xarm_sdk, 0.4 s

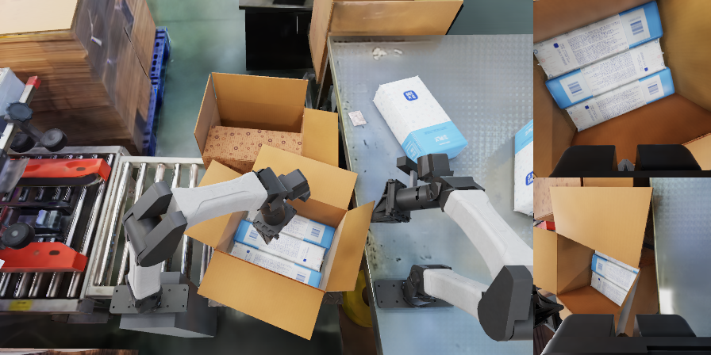R 175 -240 421, 22 59 -78, -11 -78 -62, 0. L 135 36 374, -8 -14 -99, -64 -75 16, 0. Camera -122 46 1212, 48 -1 -88, -2 -100 0
right.set_servo_cartesian([175.4, -240.3, 420.7, -141.5, -6.3, -12.8])
right.set_gripper_position(0)
left.set_servo_cartesian([135.2, 35.7, 374.4, 171.0, -1.8, -40.0])
left.set_gripper_position(0)

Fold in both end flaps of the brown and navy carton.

right.set_servo_cartesian([183.7, -241.2, 425.3, -142.7, -6.9, -13.4])
left.set_servo_cartesian([138.4, 36.3, 375.9, 172.7, -2.9, -39.5])
